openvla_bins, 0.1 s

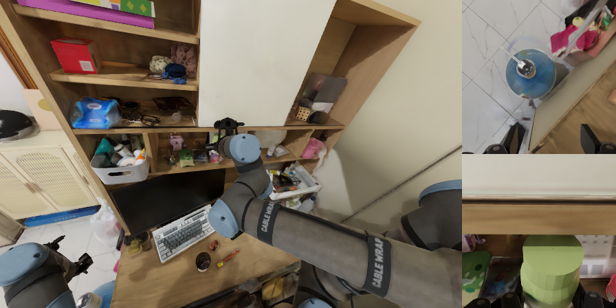R -61 -35 673, -33 -7 94, 94 -7 32, 47. L -549 445 522, -31 69 65, 46 -49 74, 65. Camera 971, 15 -78 -61

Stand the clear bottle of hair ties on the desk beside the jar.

128 130 127 128 128 128 21 128 128 128 128 128 128 186
